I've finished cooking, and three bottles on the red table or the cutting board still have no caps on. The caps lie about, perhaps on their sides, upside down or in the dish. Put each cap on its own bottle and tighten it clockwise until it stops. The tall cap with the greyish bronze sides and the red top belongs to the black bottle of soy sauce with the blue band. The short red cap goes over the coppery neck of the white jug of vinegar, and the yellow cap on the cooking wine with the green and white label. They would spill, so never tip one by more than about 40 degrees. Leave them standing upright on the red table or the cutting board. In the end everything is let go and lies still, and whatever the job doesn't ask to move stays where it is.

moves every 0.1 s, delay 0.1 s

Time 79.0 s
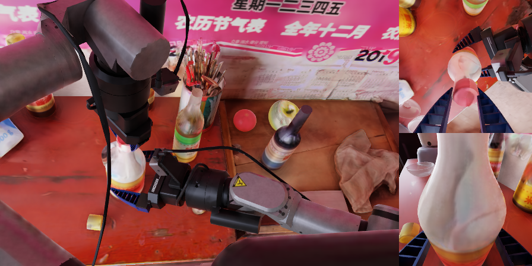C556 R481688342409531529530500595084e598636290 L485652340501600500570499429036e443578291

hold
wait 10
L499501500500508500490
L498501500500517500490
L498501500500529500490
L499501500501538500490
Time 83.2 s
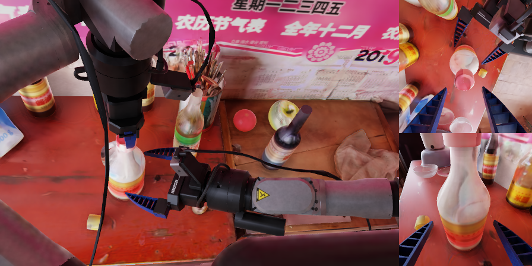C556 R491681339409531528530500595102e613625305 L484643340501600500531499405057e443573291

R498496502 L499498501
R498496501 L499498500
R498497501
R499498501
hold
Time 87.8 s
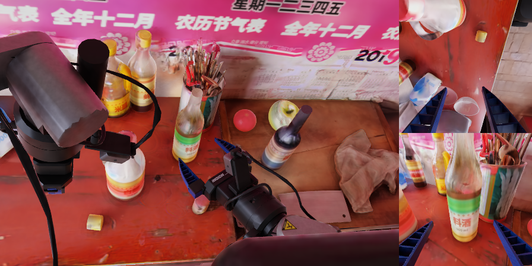C556 R525682356443522579581500558102e623641274 L457651322485598510515513402057e431567266

L514560499500510497500e499529511
L523576490499513494500e499540510
L530579479499514492500e499544504
L531567473499512491500e499540498
L524543476498508493500e500527496
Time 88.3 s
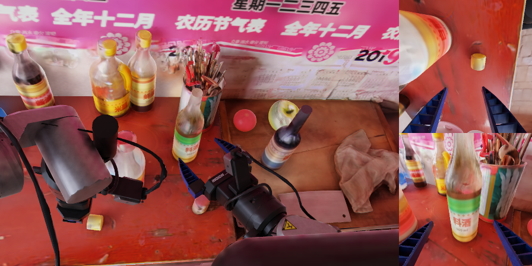C556 R525682356443522579581500558102e623641274 L469685318498599515494515401057e430580268

L510517488499502497500e500511498
L502503498
hold
hold
hold
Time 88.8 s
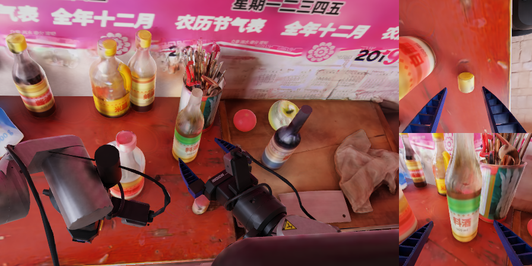C556 R525682356443522579581500558102e623641274 L471690315501599514492514401057e430586268

L500506500500500500489
L500511501500500500489
L500510500500500500493
L500509501
L500510501
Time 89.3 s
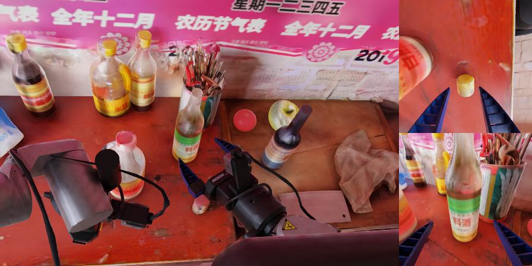C556 R525682356443522579581500558102e623641274 L471693316501599514492514401047e431588268

L501511501
L500507500
L500506500
L500507501
L501508501
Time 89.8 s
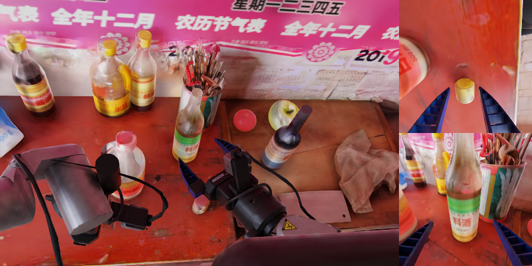C556 R525682356443522579581500558102e623641274 L471697316501599514492514401047e431591269

L501507501
L501506501
L501505500
L500503500499499500460
L500502500499499500460
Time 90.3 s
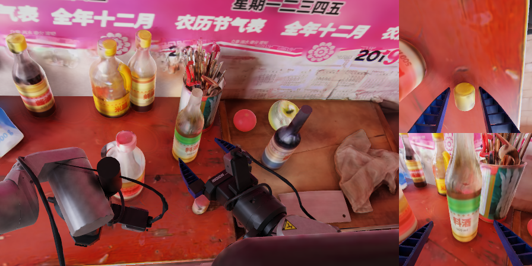C556 R525682356443522579581500558102e623641274 L471700316501599514493514401032e432593269

L501500501500500500468
L501500501500500500470
L501500501500500500470
L501500501500500500470
L501494500
L500488499
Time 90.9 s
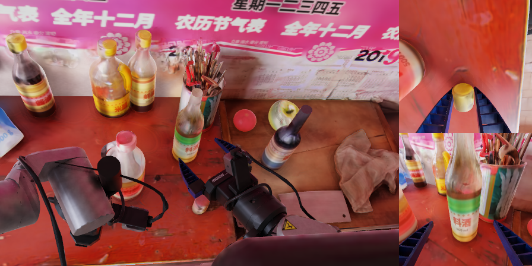C556 R525682356443522579581500558102e623641274 L471700316501599513493513401031e432592270

L500484500
L500489503
L501495504
L500497503
L500497503
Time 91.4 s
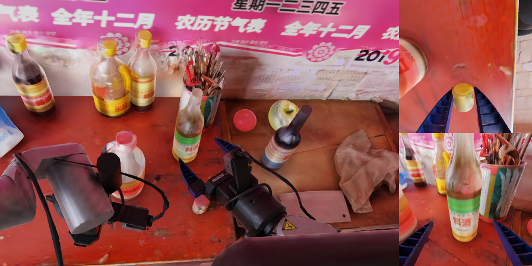C556 R525682356443522579581500558102e623641274 L471696315501599513493513401031e431590269

L500497503
L501497503
L501498502
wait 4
L501500500501500499490e499500498
L505500499501498496490e498499496
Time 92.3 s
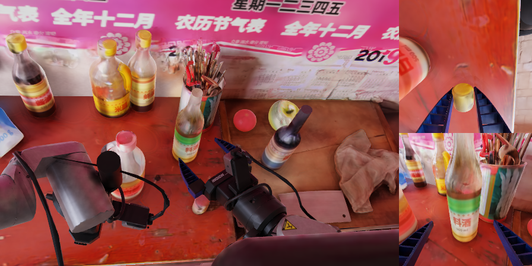C556 R525682356443522579581500558102e623641274 L472695316501599514493514401031e431590268

L510501498501495493490e497499493
L515500498503493489490e496498489
L519497497503492486490e495497486
L520494497503490485490e494496484
L522490500504488482490e494495482
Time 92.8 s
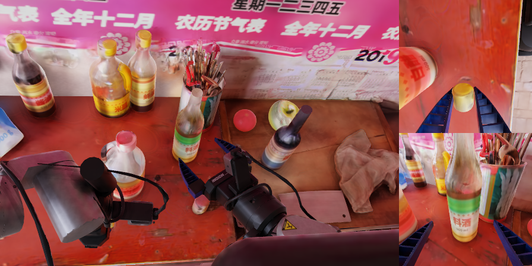C556 R525682356443522579581500558102e623641274 L480694316520596521510519402031e429588263

L522486500505488481490e494492481
L521482501505487480490e495490481
L521477502505487479490e496489481
L518473503504486479490e496488482
L516469504504487479490e497486483
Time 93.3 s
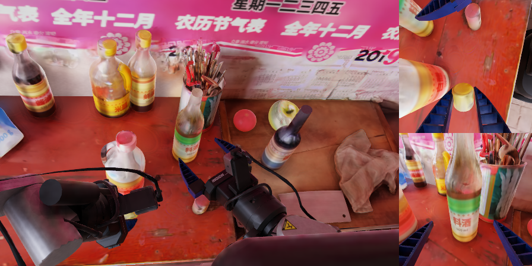C556 R525682356443522579581500558102e623641274 L492682319546580539541519411031e427583254

L513465504504488479490e498485485
L511463504504488479490e499484487
L508463504504489480490e499485489
L507464502504491482490e500486491
L506466501503493484490e500487493
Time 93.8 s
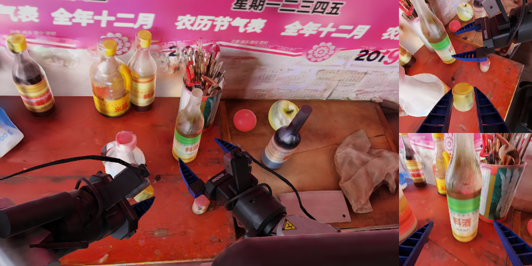C556 R525682356443522579581500558102e623641274 L498662322562554557564507423031e426576248

L505469501502493485490e501488495
L503472501502495487490e501489497
L502477500502496489490e501491498
L501483500502498493490e501494498
L501491499500499496490e500496499
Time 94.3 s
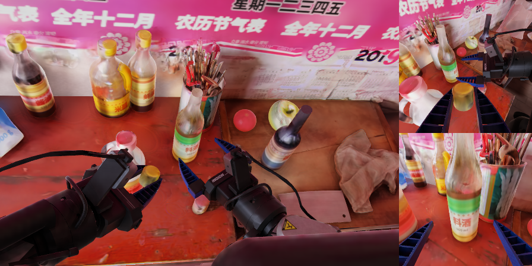C556 R525682356443522579581500558102e623641274 L500649323567537564571495429031e427571246

L500497499e500498500
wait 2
L500501498
L500501498
hold
L499499502501499499490e500502500
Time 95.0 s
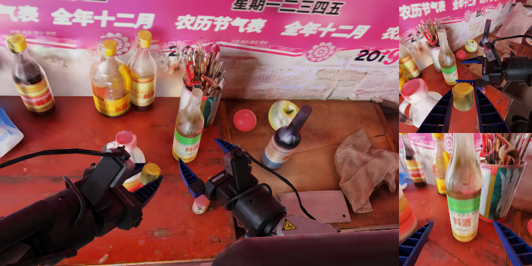C556 R525682356443522579581500558102e623641274 L500648323567536564571494430031e427571246

L496495510504499498490e499506500
L493490522507499497490e499512500
L491485531510499496490e498518501
L490477538514499494490e499523504
L491472542516501492490e500527508
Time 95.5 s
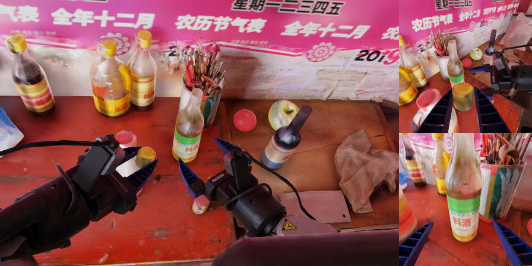C556 R525682356443522579581500558102e623641274 L496641334568522570572499430031e427577248

L493473540515503491490e501531512
L497473539514505491490e504533517
L503474535513507492490e506533522
L509477532512510493490e510532528
L514482528509512493490e513531533
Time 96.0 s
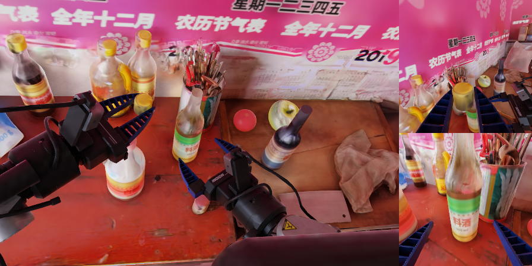C556 R525682356443522579581500558102e623641274 L496628352578495563563506423031e429592257

L520487525506514495490e517527537
L525491521504515498490e520522539
L528495519502516500490e522517540
L529499516499516501490e524513540
L530502513497514503490e525508537
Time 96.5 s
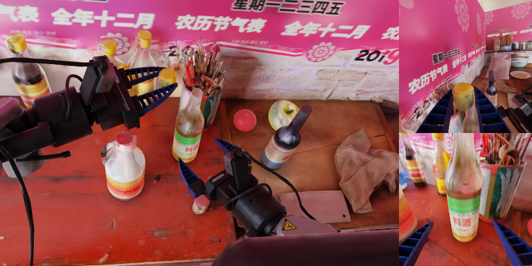C556 R525682356443522579581500558102e623641274 L508625362592489538539506408031e438603275

L528504510496512504490e523504532
L525504508496511505490e522502528
L520504506496509505490e520500524
L515502505497506504490e515499517
L509502503498503502490e509499510
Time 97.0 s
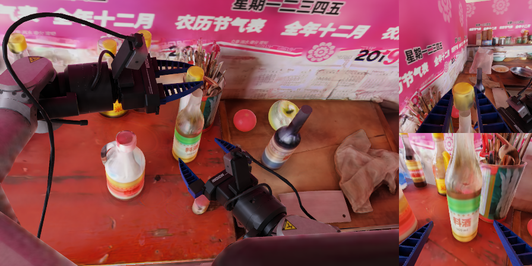C556 R525682356443522579581500558102e623641274 L519628365598500521521500402031e447605288

L504500502e505500505
hold
hold
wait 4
L501504500
L503509501
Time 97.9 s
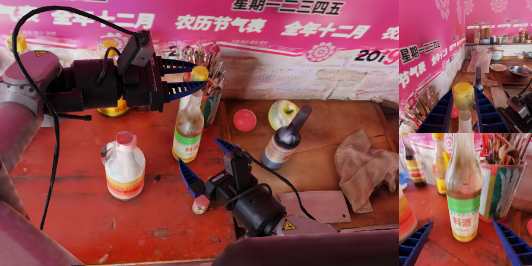C556 R525682356443522579581500558102e623641274 L520628366598500521521500402031e449605291

L502508500
L501508500
L500509500
L501509500
L500508500
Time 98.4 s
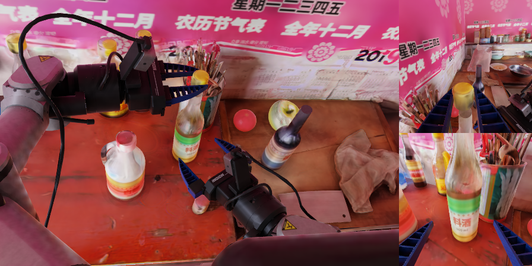C556 R525682356443522579581500558102e623641274 L521632366598500520520500402031e451607292

L500509499
L500509499
L500508499
L499507500
L499507500
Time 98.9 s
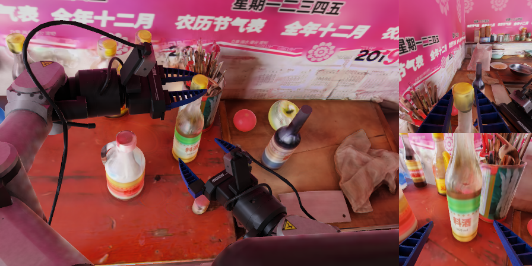C556 R525682356443522579581500558102e623641274 L521635366598500520520500402031e453609292

L500506499
L500505499
L500506499
L500506500
L500505500
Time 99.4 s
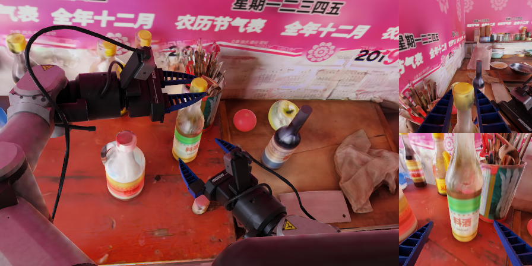C556 R525682356443522579581500558102e623641274 L521637366598500520520500402031e455610293

L499505500
L499505500
L500504500
L500504500
L500504500
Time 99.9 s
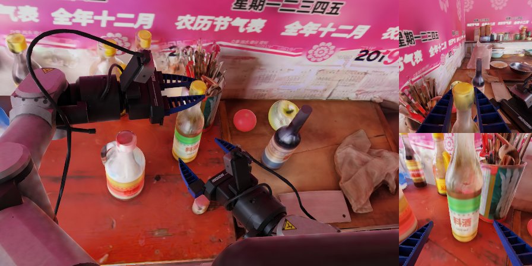C556 R525682356443522579581500558102e623641274 L521639366598500520520500402031e456611293

L500504500
L500504500
L500504500
L500502500
hold
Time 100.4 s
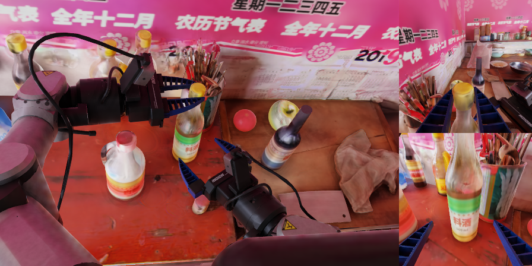C556 R525682356443522579581500558102e623641274 L521641366598500520520500402031e457612294

hold
hold
L500501500500500500524
L500501500500500500524
L500500500500501500520
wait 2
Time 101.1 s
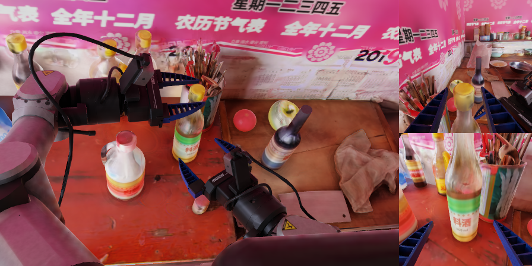C556 R525682356443522579581500558102e623641274 L521641366598500520520500402054e457611294

hold
hold
L500495500
L500488500
L499484500
L499484500
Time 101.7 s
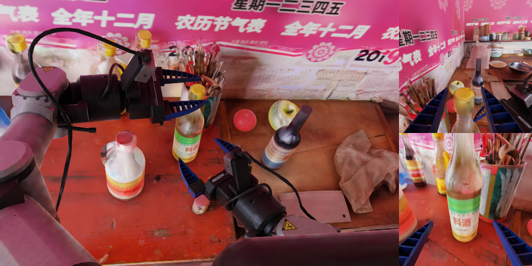C556 R525682356443522579581500558102e623641274 L521637366598500519519499402054e455610294

L499484500
L498488501
L498494502
L499496502
L499496502
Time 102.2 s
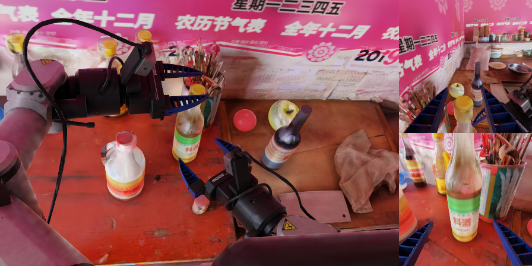C556 R525682356443522579581500558102e623641274 L521634366598500519519499402054e453608292

L499496501
L499496501
L499498501
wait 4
L502499500500501501500e499498500
L508497497499503503500e500494504
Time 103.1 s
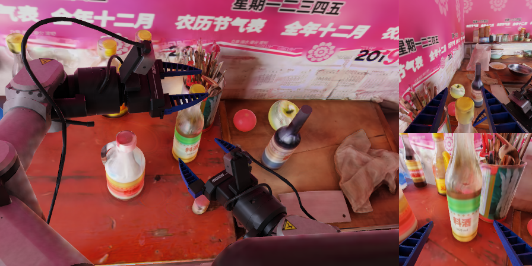C556 R525682356443522579581500558102e623641274 L521633366598500519519500402054e453606293

L516495494497507506500e503488509
L522495489495511510500e506482514
L525494487494513514500e509477518
L524494487493514517500e511472519
L520495487493513521500e513467520
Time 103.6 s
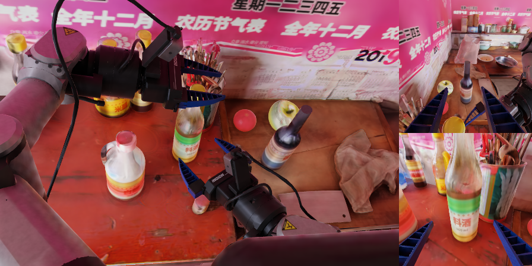C556 R525682356443522579581500558102e623641274 L531630362598520500502490401054e455597299

L516496489494511524500e513463518
L509496491495508526500e513460515
L501496496496505528500e513459512
L494494500498502529500e514459509
L490492505501498528500e513459505
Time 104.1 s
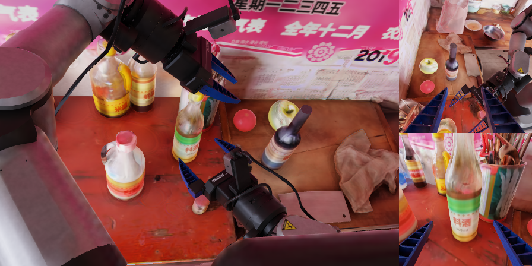C556 R525682356443522579581500558102e623641274 L535628359578561486500477403054e462578306

L486490507502496527500e511461502
L482488511504494524500e511464500
L483486512505493520500e509469498
L483487511504493517500e507475497
L486490508504494513500e506481497
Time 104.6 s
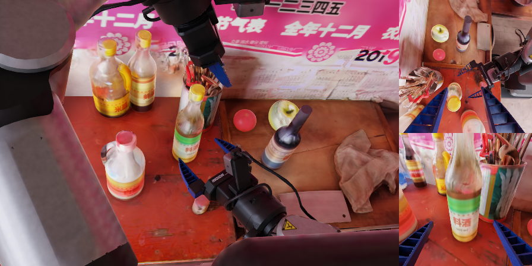C556 R525682356443522579581500558102e623641274 L527621364549587496519485403054e467562307

L491495505503496508500e503489498
L495499502501499503500e501496499
L497501500
L497502500
L498502500
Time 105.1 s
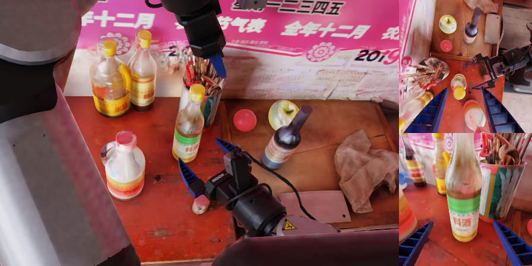C556 R525682356443522579581500558102e623641274 L525619365544590500523488403054e468558306

L498502500
L498502500
hold
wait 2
L500506499499499504500e506499502
L498520498497496513500e518496506
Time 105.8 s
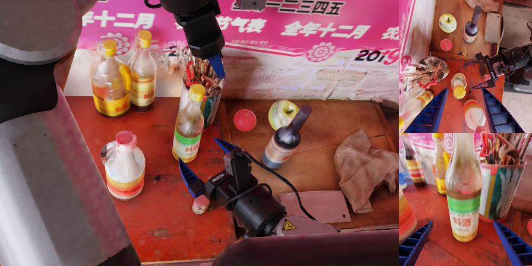C556 R525682356443522579581500558102e623641274 L524620365541591499524488404054e471558307

L494532498497494523500e532494509
L487533500499492528500e540492508
L483524503501492527500e538492505
L486512505503495518500e526494503
L494504503502498507500e510497500
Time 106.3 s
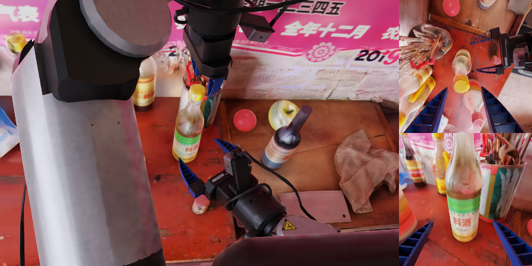C556 R525682356443522579581500558102e623641274 L519634365502600500540499408054e484555310

L497501501
hold
hold
hold
R498501504500500500487 L500503500
R496502508500500500487 L500506500
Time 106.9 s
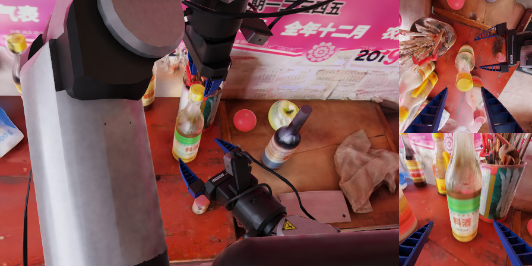C556 R525682357444523579581500558096e622641275 L518634366501600500540500408054e486555310

R494501511500500500492 L500509499
R494501511 L499509499
R496500507 L499506499
R496500507 L499506499e496509502
R495500508 L500507500e495509503
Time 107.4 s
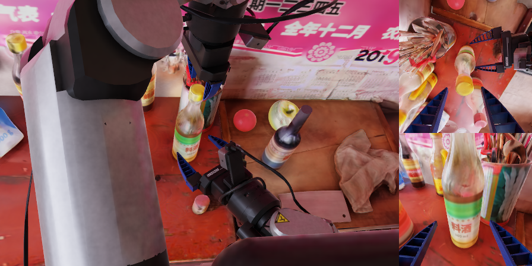C556 R523683360444523579581500558089e619641277 L517637366499600501541501409054e485556311

R496500507 L503505499
R496500507 L502503500
R496501507 L502503500
R496500507 L502504500
R498500505e498497509 L502504499
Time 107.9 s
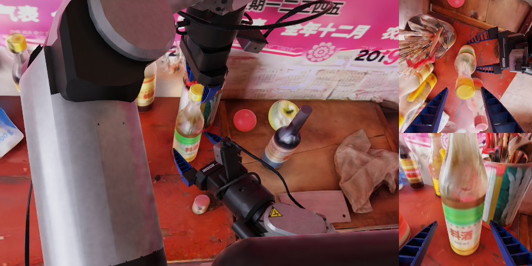C556 R520684363444523579581500558089e616640279 L518639366500600500541500409054e484558311

R497499505e499497510 L502503499
R497501505 L501503499
R498501505 L501504500
R497500503 L501504500
R497500503 L501503500
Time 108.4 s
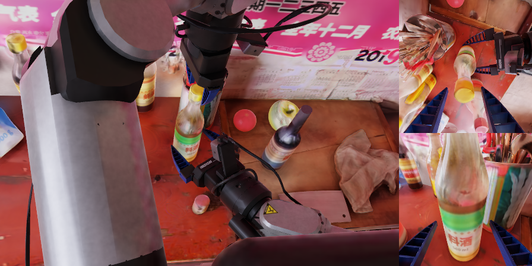C556 R519684365444523579582500558089e615640282 L518641365500600500540500408054e484559312

R498500503 L500502500
R498499504501500500486 L500502500
R498499504501500500486e499497508 L500503500
R498500504500500500492e499496509 L500503499
R498500504 L500504499
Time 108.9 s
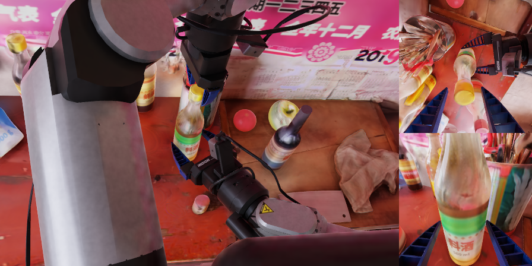C556 R518684367443522579581500558075e613639283 L519642366501600500540500409054e484559312

R500501504 L499504500
R499501503 L499504500
R497500503 L499503500
R498499502500499500460 L499502500500500500460
R499499501500500500460 L499501500500500500460
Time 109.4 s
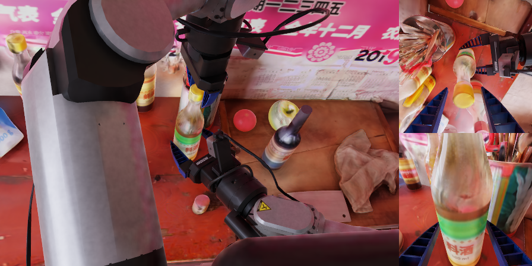C556 R517685368443523579581500558062e612639285 L519643366501600500540500408041e484560312

R500499501500500500460 L499501500500500500460
R500499501501500500460 L499501500500500500470
R500499501501500500460 L499501499500500500469
L499501499500500500469
L499502500
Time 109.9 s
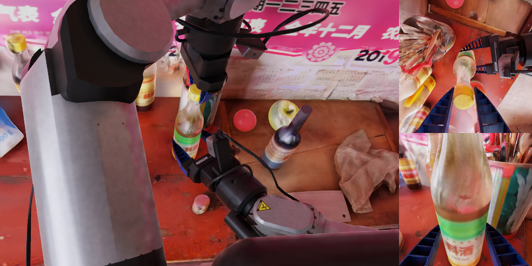C556 R517685368443523579581500558062e612639285 L518643366501600500540500408032e484560312

L500503500
Re501497505 L500503500
Re501497505 L500503499
L499503499
L499502499
L499502499
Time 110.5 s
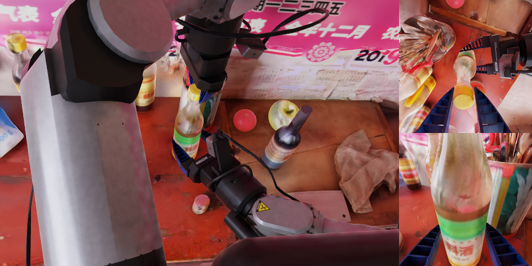C556 R517685368443523579581500558062e612638286 L518643366501600501540500408032e484560312

L500503499
L500503499
L500502499
L500502499
L500503499
L500503499
L500502499
L500502499
L500503499499509500490
L500504499500517500490
L500505499500519500490
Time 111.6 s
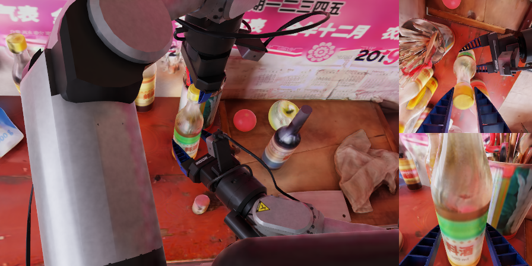C556 R517685368443522579581500558062e612638286 L518643366501600501528501404032e484560312

L500505499499519500490
L500505499499524500490
L500506499500529500490
L500506499500531500490
L500506499500531500490
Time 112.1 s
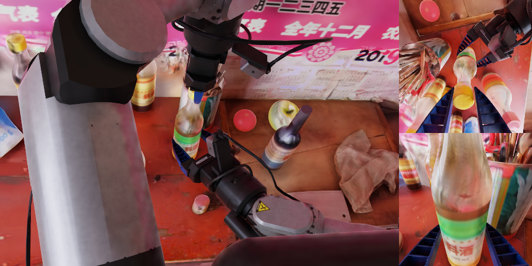C556 R517685368443522579581500558062e612638286 L518643366501600501479501402032e483561312

L500506499499517500490
L500505499499503500490
L500504498
L500504498
L501504498
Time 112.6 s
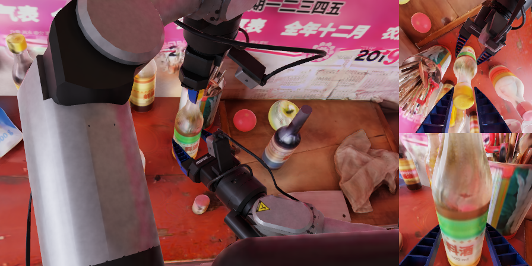C556 R517685368443522579581500558062e612638286 L518643367501600501465501406032e483562312

L501504498
L500504498
L501504498
L501504498
L501504498
L501504498
L501504498
L501504498
L501504498500509500490
L501504499500517500490
L501504499499531500490
L501503499500542500490
L502502500500524500490
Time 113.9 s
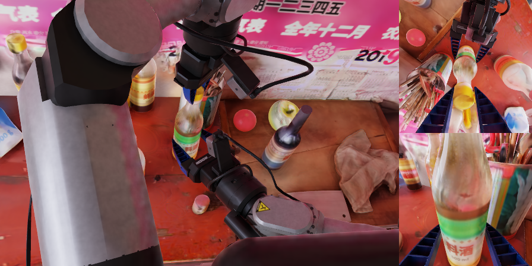C556 R517685368443522579581499558062e612638286 L518644366500600500428500431032e482563312

L502500500500505499490e502496500
L502500499e502496499
hold
hold
hold
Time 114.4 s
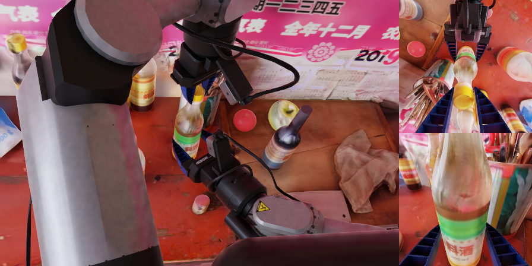C556 R517685368443522579581500558062e612638286 L518644366501600500425501434032e482563312

hold
L500501500500509500490
L501501500500517500490
L501501500500531500490
L501501501500545500490
L502501500500548500490
L503501500500548500490e503498500
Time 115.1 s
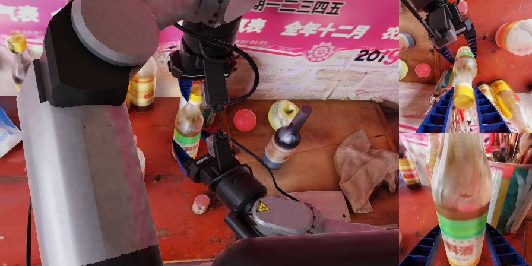C556 R517685368443522579581500558062e612638286 L518644366500600500400500495032e482564313

L503501500500548499490e504497500
L501501501500548500490
L501501500500548500490
L502501499500548500490
L502501499500527500490
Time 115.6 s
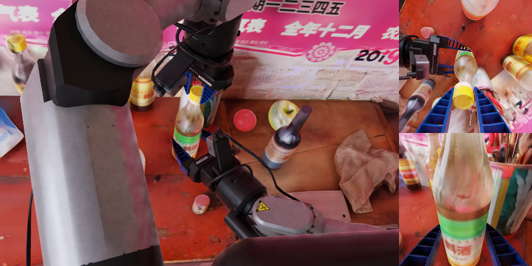C556 R517685368443522579581500558062e612638286 L519644366500600500437500577032e483564313

L502501499500505499490
L502501499
Le502496499
Le502496500
hold
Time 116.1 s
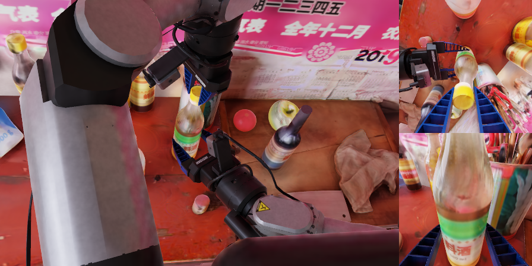C556 R517685368444522579581500558062e612638286 L519644366501600500440500580031e483564313

hold
hold
R500500500500500500531 L501500500500501500540
R501500499500500500531 L501499500500501500540
R504497495499500500526 L501494499500500500533
